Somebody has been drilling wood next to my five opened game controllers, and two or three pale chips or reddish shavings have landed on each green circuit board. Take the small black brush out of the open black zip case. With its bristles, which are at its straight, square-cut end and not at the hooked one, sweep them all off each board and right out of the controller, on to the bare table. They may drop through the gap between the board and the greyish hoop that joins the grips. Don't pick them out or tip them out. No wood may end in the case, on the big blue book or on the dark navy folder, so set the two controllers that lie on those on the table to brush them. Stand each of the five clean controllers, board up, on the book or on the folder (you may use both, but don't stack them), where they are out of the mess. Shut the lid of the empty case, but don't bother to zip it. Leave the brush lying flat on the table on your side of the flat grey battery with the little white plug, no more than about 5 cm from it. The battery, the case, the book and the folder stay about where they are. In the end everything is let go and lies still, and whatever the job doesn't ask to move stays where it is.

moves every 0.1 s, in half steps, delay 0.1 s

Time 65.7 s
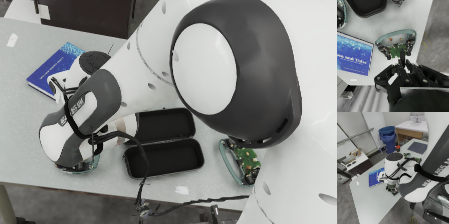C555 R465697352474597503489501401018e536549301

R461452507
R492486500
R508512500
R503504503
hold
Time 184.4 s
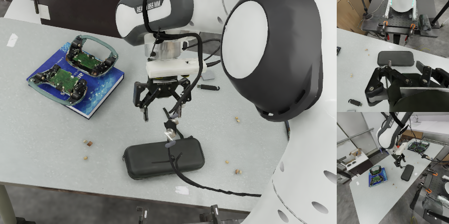C555 R531681361514583445403500476081e551552307

hold
hold
hold
hold
hold
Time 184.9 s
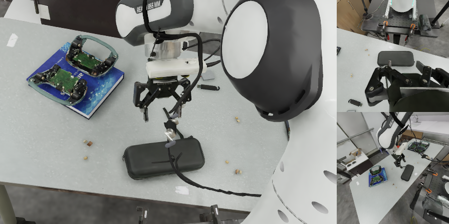C555 R531681361514583445403500476081e551552307

hold
hold
hold
hold
hold
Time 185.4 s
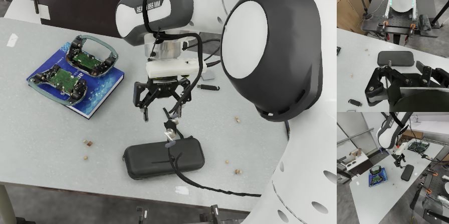C555 R531681361514583445403500476081e550552307

done
